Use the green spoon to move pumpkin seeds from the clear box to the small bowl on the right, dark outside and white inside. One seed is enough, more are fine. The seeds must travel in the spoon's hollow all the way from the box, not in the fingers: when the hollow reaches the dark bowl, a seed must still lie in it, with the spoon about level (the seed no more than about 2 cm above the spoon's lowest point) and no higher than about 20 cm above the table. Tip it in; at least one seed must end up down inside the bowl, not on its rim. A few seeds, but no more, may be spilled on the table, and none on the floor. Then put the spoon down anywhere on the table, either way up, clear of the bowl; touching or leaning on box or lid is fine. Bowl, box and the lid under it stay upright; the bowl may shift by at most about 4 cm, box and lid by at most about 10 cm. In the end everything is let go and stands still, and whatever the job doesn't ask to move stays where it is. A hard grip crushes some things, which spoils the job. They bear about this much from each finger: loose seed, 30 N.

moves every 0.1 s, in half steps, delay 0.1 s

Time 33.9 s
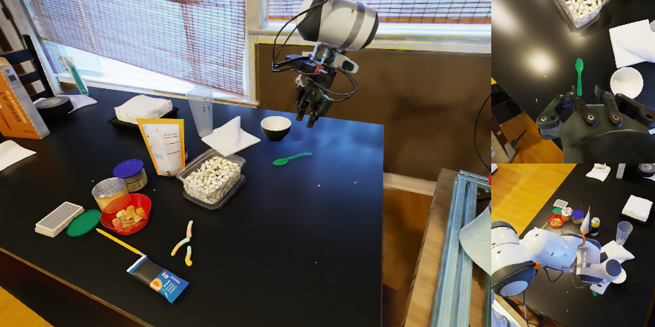C536 R543598429472595487459501591051e594458356

hold
hold
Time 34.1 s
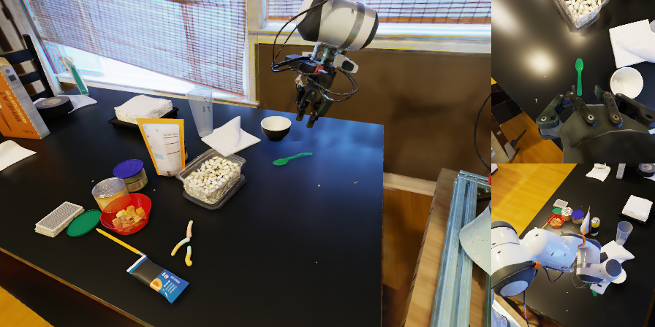C536 R543598429472595487459501591051e594458356

hold
hold
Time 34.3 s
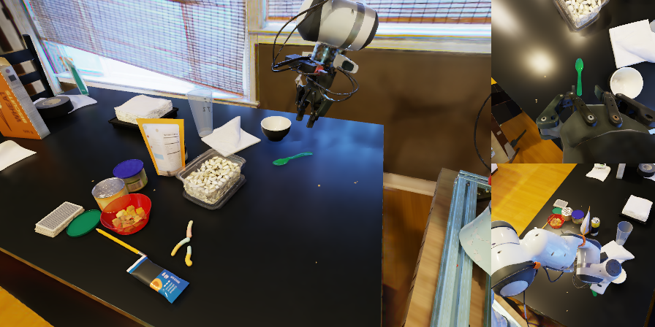C536 R543598429472595487459501591051e594458356

hold
hold
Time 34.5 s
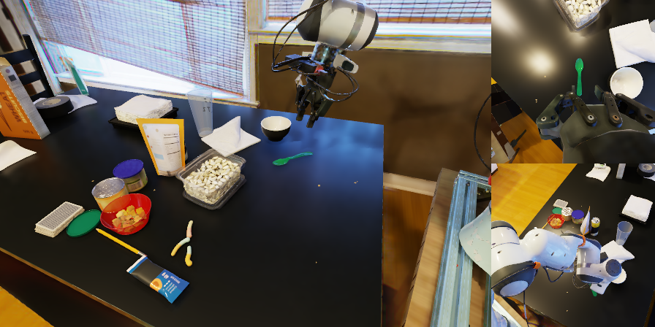C536 R543598429472595487459501591051e594458356

hold
hold
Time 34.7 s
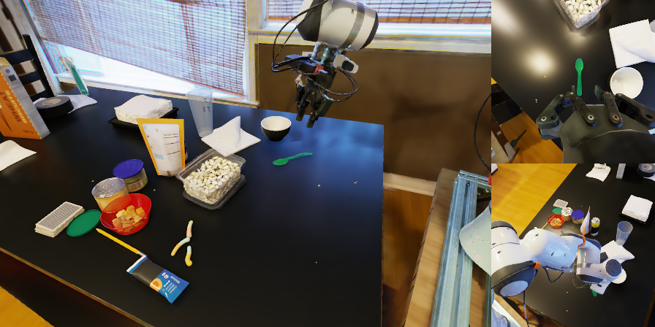C536 R543598429472595487459501591051e594458356

hold
hold
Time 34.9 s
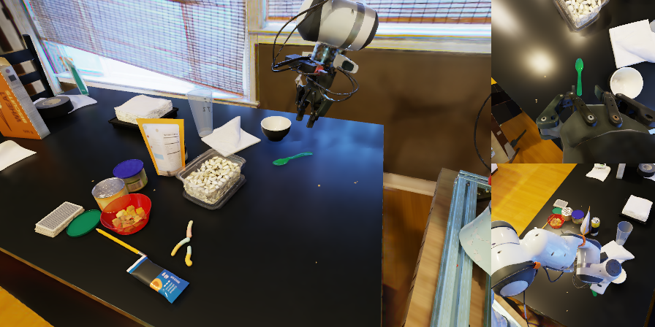C536 R543598429472595487459501591051e594458356

done
